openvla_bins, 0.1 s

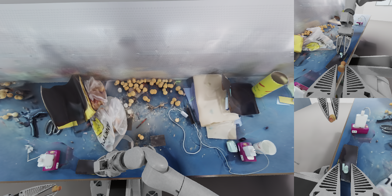R -249 352 666, -69 43 58, -20 -89 42, 31. L -398 387 552, 73 -8 67, 44 81 -39, 21. Base. Camera 786, 0 -43 -90

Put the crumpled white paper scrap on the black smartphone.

128 129 128 128 128 128 69 128 128 128 128 128 128 42 128 128 128
